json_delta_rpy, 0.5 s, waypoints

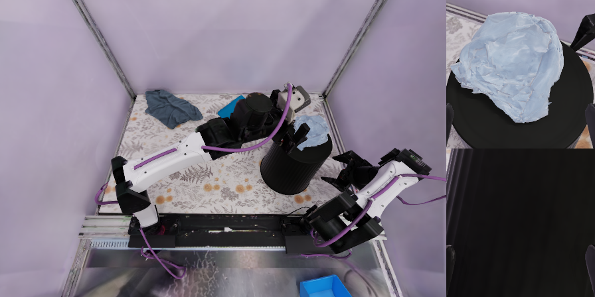R 170 -371 199, 38 22 -90, -79 58 -19, 89. L 215 -185 406, 39 -90 -19, -92 -40 0, 89. Camera -121 12 859, 50 2 -87, 1 -100 -2

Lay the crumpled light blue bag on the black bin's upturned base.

{"right": {"position": {"x": -0.3, "y": -0.7, "z": -0.2}, "rotation": {"roll": -0.1, "pitch": -0.2, "yaw": -0.1}}, "left": {"position": {"x": -10.2, "y": 23.9, "z": -16.0}, "rotation": {"roll": 4.4, "pitch": 1.7, "yaw": 0.2}}}
